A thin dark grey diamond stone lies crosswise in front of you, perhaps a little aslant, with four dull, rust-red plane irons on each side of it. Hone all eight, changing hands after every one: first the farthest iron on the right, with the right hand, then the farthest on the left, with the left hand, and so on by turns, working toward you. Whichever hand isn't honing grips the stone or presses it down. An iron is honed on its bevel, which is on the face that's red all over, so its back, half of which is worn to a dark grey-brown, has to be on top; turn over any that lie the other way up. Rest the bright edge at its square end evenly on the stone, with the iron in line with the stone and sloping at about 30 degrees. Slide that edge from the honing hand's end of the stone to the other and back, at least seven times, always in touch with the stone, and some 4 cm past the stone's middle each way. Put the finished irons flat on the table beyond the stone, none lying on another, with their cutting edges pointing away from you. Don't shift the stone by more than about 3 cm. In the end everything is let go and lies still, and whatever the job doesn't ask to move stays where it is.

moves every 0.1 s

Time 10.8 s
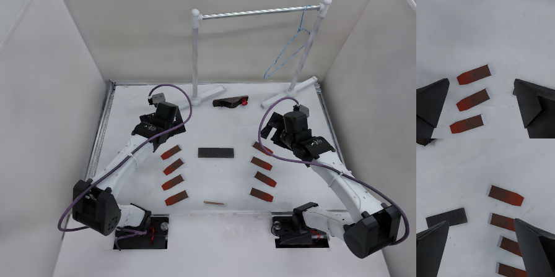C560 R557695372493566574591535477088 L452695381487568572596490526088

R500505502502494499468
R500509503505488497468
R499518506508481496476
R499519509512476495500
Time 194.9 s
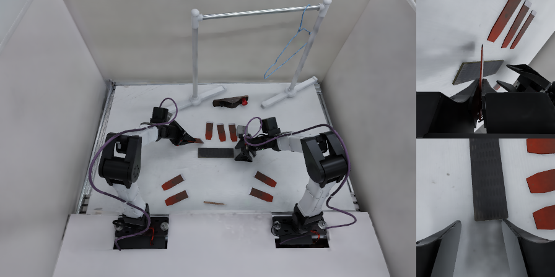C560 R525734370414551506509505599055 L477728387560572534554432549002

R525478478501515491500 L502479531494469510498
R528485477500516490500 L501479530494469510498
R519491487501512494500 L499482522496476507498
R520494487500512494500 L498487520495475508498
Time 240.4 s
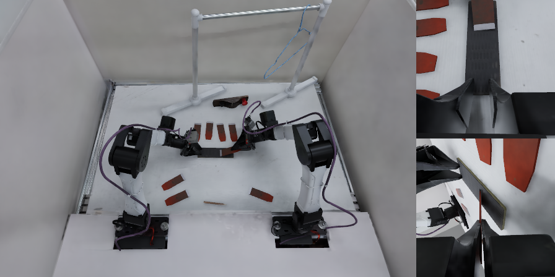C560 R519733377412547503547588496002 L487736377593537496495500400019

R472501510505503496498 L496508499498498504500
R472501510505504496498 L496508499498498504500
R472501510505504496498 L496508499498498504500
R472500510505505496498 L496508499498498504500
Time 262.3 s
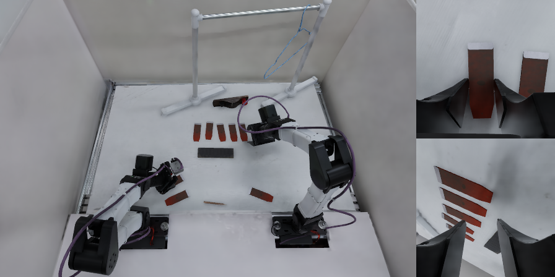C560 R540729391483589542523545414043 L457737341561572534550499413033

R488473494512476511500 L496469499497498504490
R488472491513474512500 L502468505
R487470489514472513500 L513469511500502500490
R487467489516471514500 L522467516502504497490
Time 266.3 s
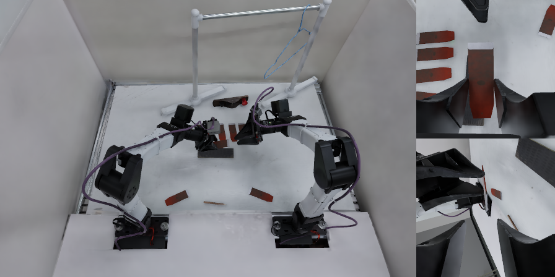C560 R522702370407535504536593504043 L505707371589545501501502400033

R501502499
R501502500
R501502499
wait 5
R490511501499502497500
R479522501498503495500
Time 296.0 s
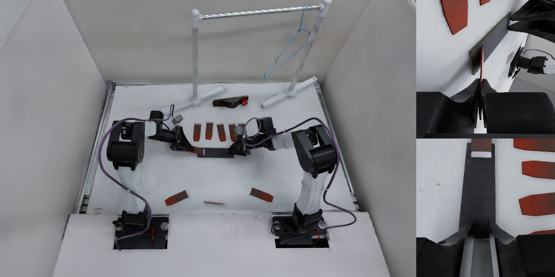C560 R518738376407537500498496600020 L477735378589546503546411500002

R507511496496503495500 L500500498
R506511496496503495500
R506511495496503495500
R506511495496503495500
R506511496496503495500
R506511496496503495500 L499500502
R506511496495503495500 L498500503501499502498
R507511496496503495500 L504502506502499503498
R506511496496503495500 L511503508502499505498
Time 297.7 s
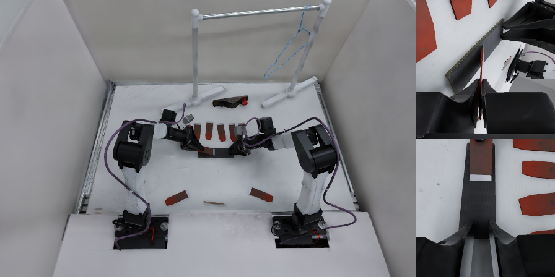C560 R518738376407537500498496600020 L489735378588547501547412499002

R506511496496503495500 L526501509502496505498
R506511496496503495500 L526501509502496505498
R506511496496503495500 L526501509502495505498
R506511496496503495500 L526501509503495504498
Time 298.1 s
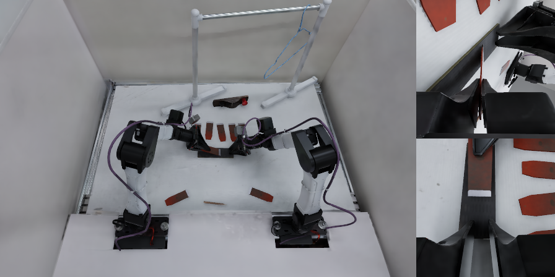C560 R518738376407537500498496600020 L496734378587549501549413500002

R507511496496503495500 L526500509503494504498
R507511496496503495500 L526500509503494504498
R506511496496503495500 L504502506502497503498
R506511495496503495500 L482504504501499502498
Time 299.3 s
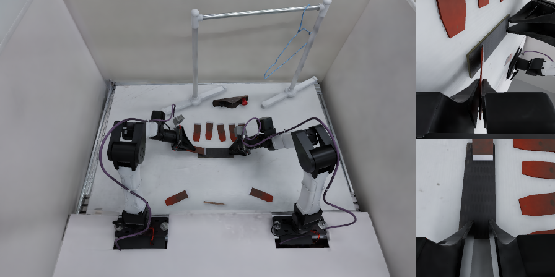C560 R518738376407537500498496600020 L477735378589546504546411502002

R506511496495503495500 L504503504503500504498
R506511496496503495500 L517503507503500504498
R506511496496503495500 L524502507503501505498
R506511496495503495500 L527502507503500505498
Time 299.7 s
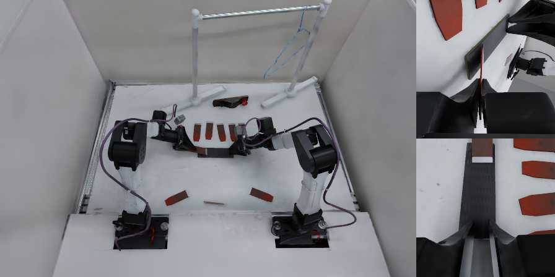C560 R518738376407537500498496600020 L480735378589546503546411500002

R506511496495503495500 L526502507502499505498
R506511496495503495500 L525502509503498505498
R506511496496503495500 L525502509502498505498
R506511496496503495500 L525502509502497505498
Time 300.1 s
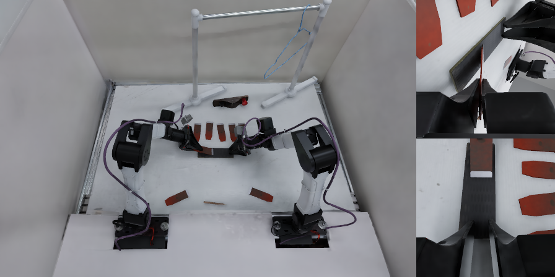C560 R518738376407537500498496600020 L488735378588547501547412500002

R506511496495503495500 L526501509502497504498
R506511496495503495500 L526501509503496504498
R506511496496503495500 L526501509503496504498
R506511496495503495500 L526501509503495504498
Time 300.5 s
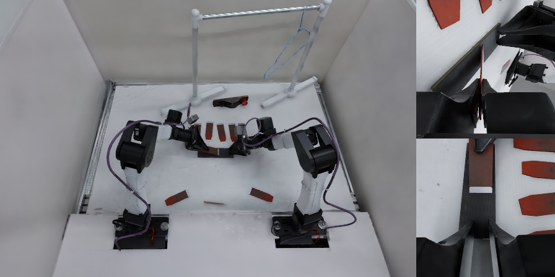C560 R518738376407537500498496600020 L494734378587548501548413500002

R506511496495503495500 L526501509503495504498
R506511496495503495500 L525501509503495504498
R506511496496503495500 L525500509502494504498
R506511496495503495500 L503502506502497503498
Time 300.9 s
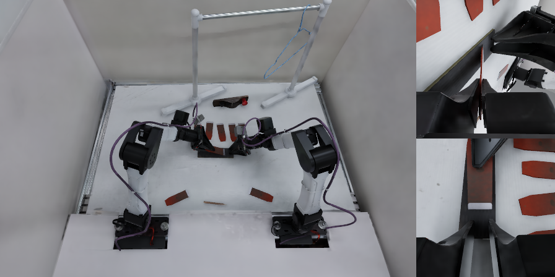C560 R518738376407537500498496600020 L501734377587550502550413500002

R506511496495503495500 L483504504501499502498
R506511496495503495500 L472505503501501502498
R506511495495503495500 L461504502501501501498
R506511495495503495500 L455504501502501500498
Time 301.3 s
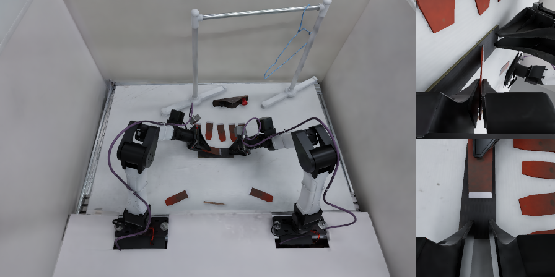C560 R518738376407537500498496600020 L494734378587549501549413500002

R506511496495503495500 L454504501
R506511496495503495500 L452504499502500500498
R506511496495503495500 L452503497502499500498
R506511495496503495500 L462503497
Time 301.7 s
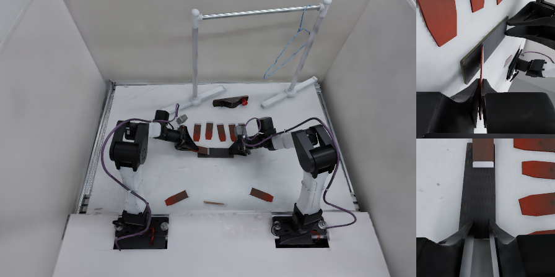C560 R518738376407537500498496600020 L480735379589546504546411501002

R506498495496503495500 L476499498500495504498
R506484495495503495500 L489495498497490506498
R506485496495503495500 L495489503495483509498
R505486496496502496500 L496483512493478511498
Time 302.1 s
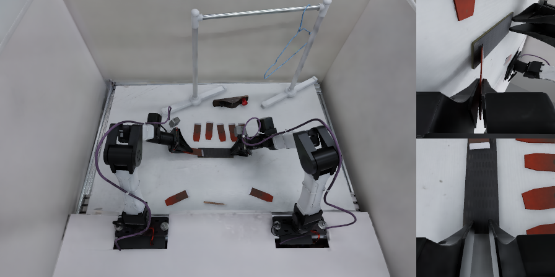C560 R520738374409541500500499600020 L475734376587548507548412507002

R501486500 L495480524493474512498
R499485502 L496479531494472512498
R499485502 L495482531493471512498
R499486502 L495485530492471512498
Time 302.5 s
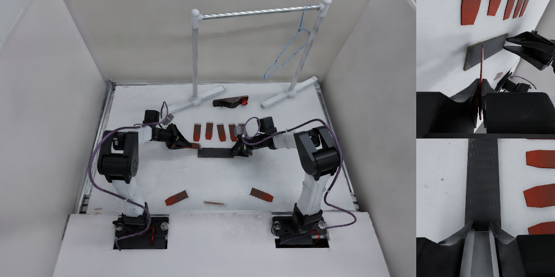C560 R520738374410544500500501600020 L473728380577560523553420528002

R502480497500503497536 L494487532492470512498
R504475492500505494536 L493487533492470512498
R510474482501507491527 L493486534493470512498
R514477471500508489500 L492484535494471511498
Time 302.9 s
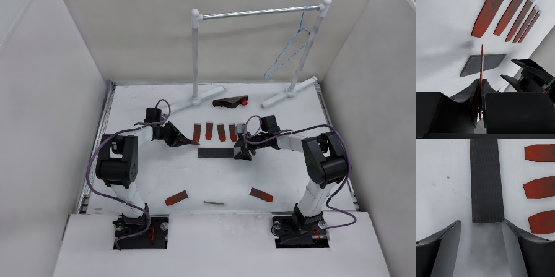C560 R524732371414551504506502600055 L472728384563571531553431550002

R513488470498507490500 L493482534497476509498
R515495468497508489500 L493480536499476509498
R516499467497508489500 L492479536499476509498
R514501469497507490500 L494480533500479508498
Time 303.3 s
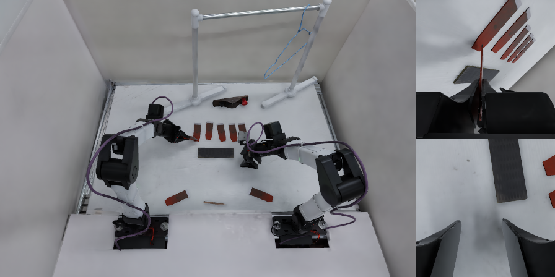C560 R530730359422562509514503599055 L470727389551578536548440564002

R515498469498508490500 L494479534500478509498
R516499470499509489500 L492481534499476509498
R514502472498508491500 L493482531499479509498
R515502470498508490500 L492484532498477509498
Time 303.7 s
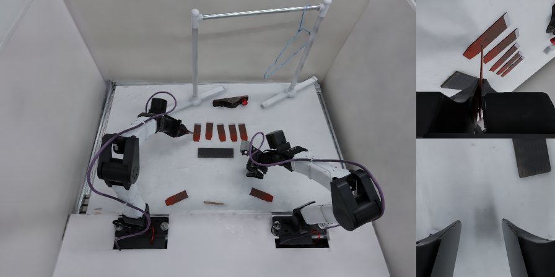C560 R536730349431571513521503598055 L469724394539583540540446573002

R516503470498509489500 L491489532497476510498
R514505473498508490500 L492493529497478509498
R516506470498509490500 L491497529496477509498
R517508471497510489500 L490500528495476510498
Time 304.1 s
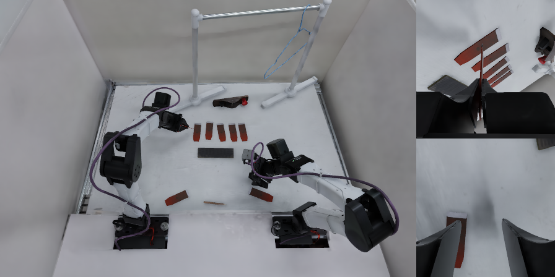C560 R541731339441579516527501596055 L468722399527587541531452582002

R515509473497509490500 L490499528496478509498
R514509475498509492500 L491498527497479509498
R512509480498508494500 L491500524498481509498
R510510482498507495500 L491500522498482508498
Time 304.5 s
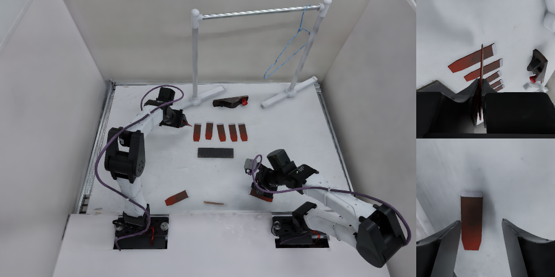C560 R547733330451585517533500594055 L467722403516591538521459589002

R507508485499506497500 L493500521499484508498
R504507489500505498500 L493499519500486507498
R500504494500504500500 L494498518501489506498
R498504498500503501500 L495498516502490506498
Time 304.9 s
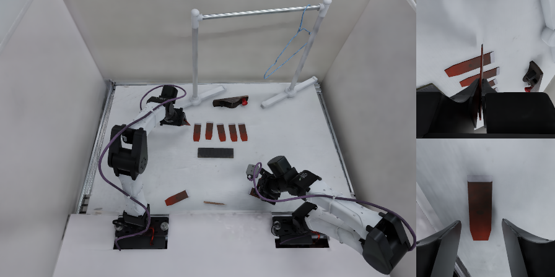C560 R550735326456588518536500593055 L466723404509593535514464592002

R496505499500502502500 L496499516502490506498
R496507499501501503500 L496499516502489507498
R495507498501501503500 L497500516502489507498
R494506499502500504500 L496500516502489507498
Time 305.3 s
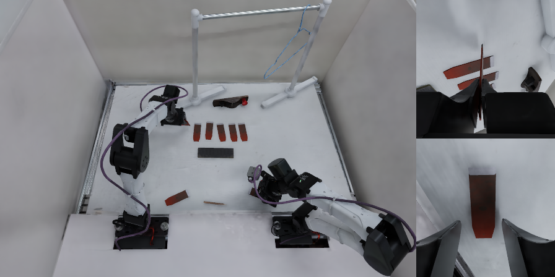C560 R552737323457589517538500593055 L466724405505594534510466594002

R493504501502500504500 L495499515502490506498
R492502503503500505500 L495498515503492506498
R490500505503500505500 L496496515504493505498
R489498506503500505500 L497496515504494505498
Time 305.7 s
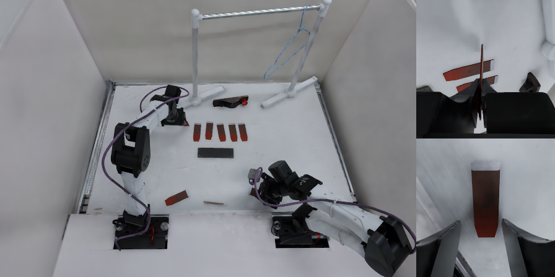C560 R553739322458589517537500593055 L465725405502595532506468594002

R489498507503500505500 L497495515504495504498
R489498507503500505500 L498495515505496504498
R489498507503500505500 L497496512504497504498
R490498507502500505500 L497498508503497503498
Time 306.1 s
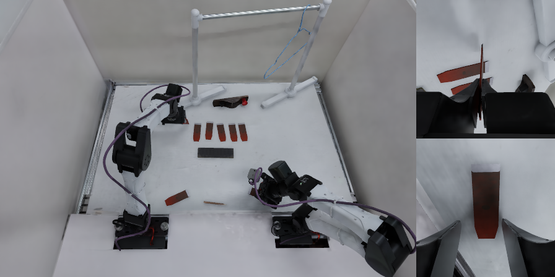C560 R552739323457588517538500593055 L465724407499594534505466594002

R491498506502500504500 L498498506502498502498
R493498505502500503500 L499499504
R495498503
R497499501
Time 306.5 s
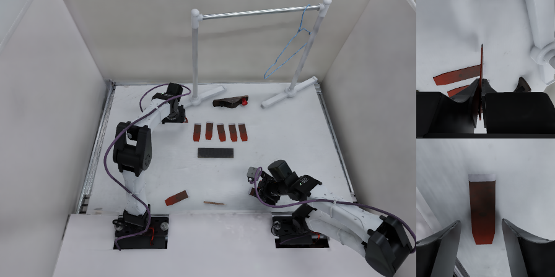C560 R550738324454587520538499592055 L465724408497593535504465594002

hold
hold
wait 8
R504505500 L501505500
R507509501 L501511500
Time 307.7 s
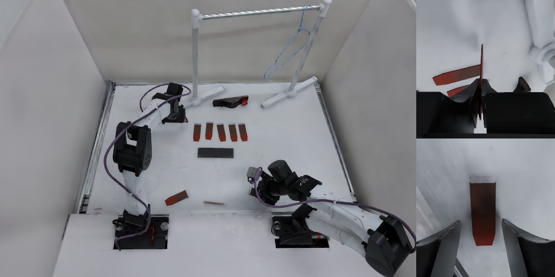C560 R550738324453586520538499593055 L465724409497593536503464593002

R507510501 L501513499
R504508503 L500516497
R500504506502498501500 L499516494498501500540
R499504505 L498515492497501500540
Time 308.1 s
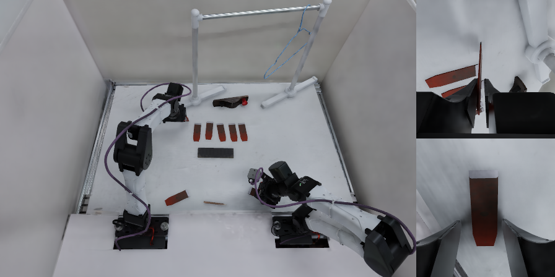C560 R551741324454587519538500593055 L465724411497592539503461592007

R500505504 L498515490496501501536
R500500500500500500500 L500500500500500500505
R500500500500500500500
hold
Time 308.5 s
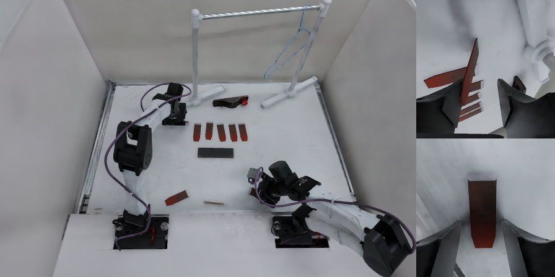C560 R550741324453586519538500593055 L465724411498592539503461592043

hold
R502500501 L499508494497500500500
R504500502500500499500 L498516488495501501500
R504501502 L498520484495501501500
R503501501 L498523480495501501500
R503502501 L497525469495501501500
R502504501 L497521461496501500500
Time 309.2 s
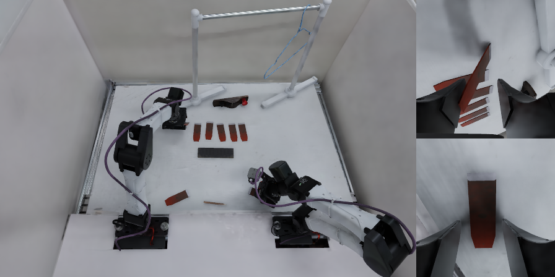C560 R550741324453586519538500593055 L465731406497594535504465594043

R502505501 L497513457
R502506501 L498500459
R502508501 L499490465505499498500
R503509500 L499490467505499498500
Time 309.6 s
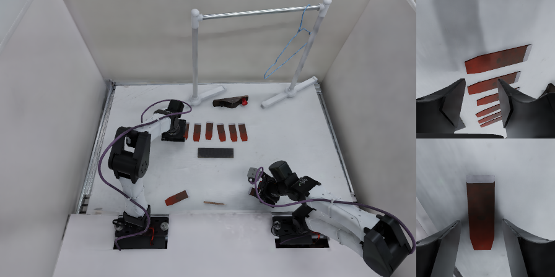C560 R550741325452585520538499593055 L465734394497594533506467594043

R504510499 L499490476506504496500
R505511498 L498489484507509495500
R506512497498500497493 L499484490509516492500
R507514496498500497493 L502479492511521490500
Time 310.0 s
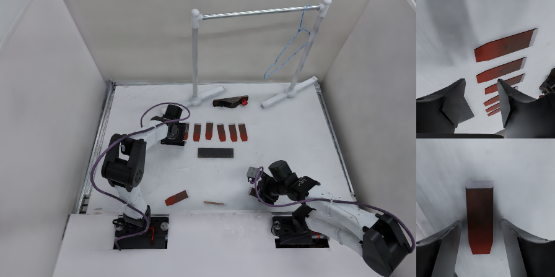C560 R549741326450584521537499593052 L466732390505592539512461591043

R509512495497500496491 L502476490512524489500
R511512495497501495500 L505475488513526489500
R511512494497500495460 L509476485513528489500
R513511494497501494460 L510477482513529489500
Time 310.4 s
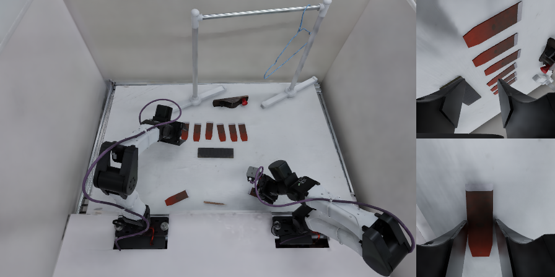C560 R548741326449583521537499593035 L467725389523586546525449582043

R513511494497501494463 L511478481513529489500
R512511493497500494467 L511478480513529488500
R512496493497500494467 L512479480513528489500
R512481493497500494467 L512481480512526489500
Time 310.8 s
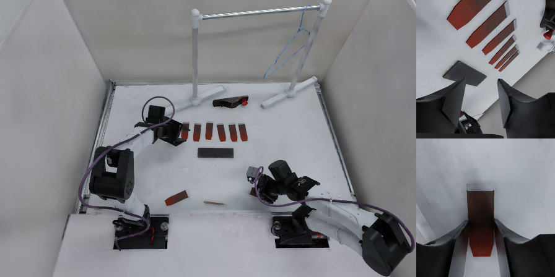C560 R548740326450584520537499593034 L469720387542578546537438569043

R512472493497501494490 L510483481511523490500
R505466501498501495490 L511483479511524490500
R496464512 L511482478512525489500
R486468521501499500490 L511482477512525489500
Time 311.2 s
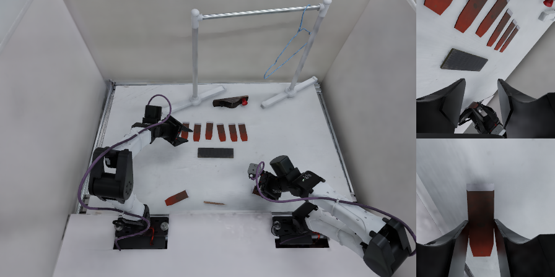C560 R549731326452586519537501593034 L472716384557570543544430556043

R479471527502496502490 L511482477512523489500
R474474530502494504490 L510483478511522489500
R478478524504494505490 L507487481509517491500
R473475529506493508490 L506488482508516491500
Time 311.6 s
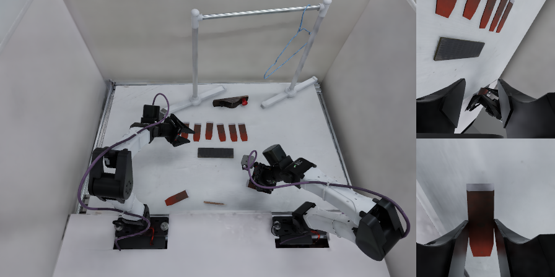C560 R544728331452587513534504594034 L475713381569562537547422542043

R469474533508491510490 L507488482509516491500
R463472540507490511490 L508487481509518491500
R470476533508492510490 L506490484507515492500
R469475534508491511490 L506490484507515492500
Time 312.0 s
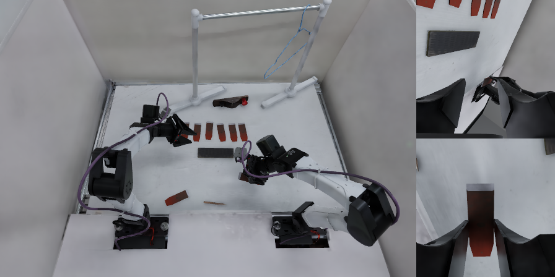C560 R536724338447584510527505596034 L477711379576556532547418532043

R469475535508491512490 L507490484507516491500
R463473541508490513490 L508489484508518490500
R470477535508492511490 L506491486506515492500
R470476534508491511490 L507490487506515491500
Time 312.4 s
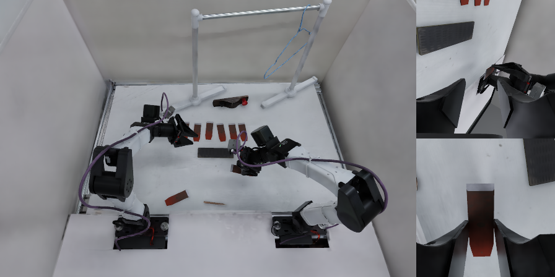C560 R528721346440580508520505598034 L479709377583550526546413520043

R469475535508491512490 L509488486506516491500
R463473541508489513490 L511487484507518490500
R471477533508492511490 L508490486505515492500
R472477532508491511490 L509491485505514492500
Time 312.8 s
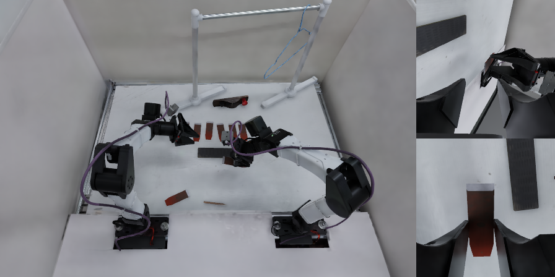C560 R520718354434575505512504599034 L481707376587544519543410510043

R474477529507492510490 L510492484504513492500
R472476532507492511490 L511492485503513492500
R474479530506492510490 L511492486503512493500
R480481525506493509490 L509492488502510493500
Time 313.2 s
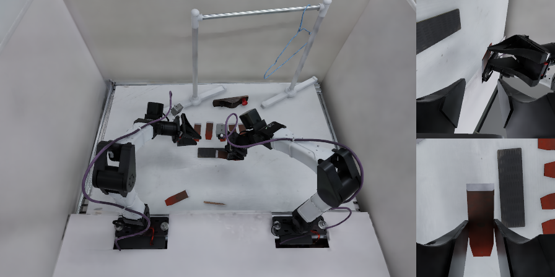C560 R513715360430571502506503600034 L484706374590541513541409503043

R483481522506494508490 L507493488501508494500
R486482519506494508490 L506494490500506495500
R488483517506495507490 L505495491500505495500
R489484517505495507490 L505495492500505495500
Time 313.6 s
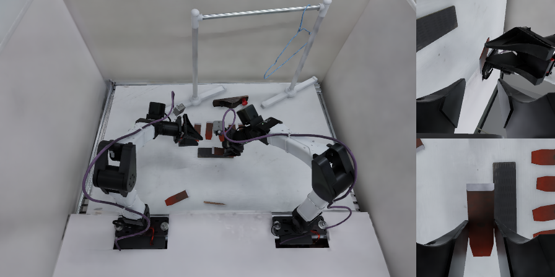C560 R510714363427569500502502600034 L485706373591540511540408501043

R489484517505496507490 L504496493500504495500
R489484517505496507490 L504496493500504496500
R491484515505496507490 L505496493500503496500
R492485513505496506490 L504496493499503496500
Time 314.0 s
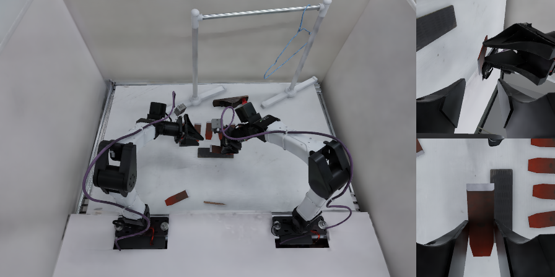C560 R507713365426567498499502600034 L486706373591540510540408500043

R495485512505497505490 L503496494499503496500
R496486511505498505490 L501497494499503496500
R497487510505499504490 L501497494498503496500
R497487509504499504490 L501497494498502496500
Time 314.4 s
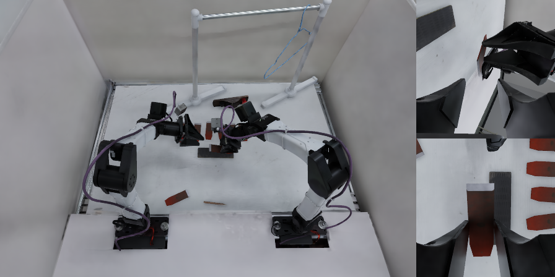C560 R507713366425566498498501600034 L487706373592539510539408499043

R497487510504499504490 L501497494498502496500
R497488509504499504490 L501498495499502497500
R498491507503499503490 L500500495
R499496503 L499501496
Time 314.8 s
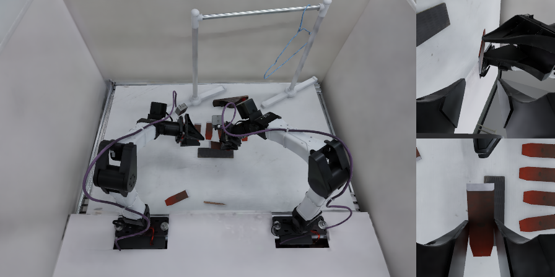C560 R506710368423564499498498600034 L487704372593536508536407498043

L499502497
L499503498
L499503498
L499503499
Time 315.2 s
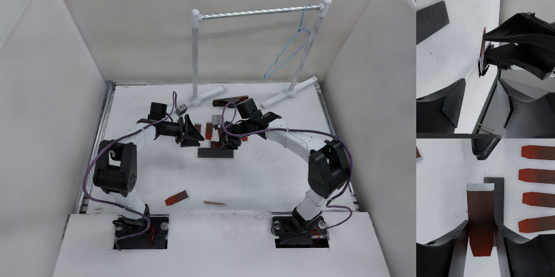C560 R506710368423563499497498600034 L487705371593536507536407499043

L499502500
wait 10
R500501500
R499502500
R499503500
R499503500
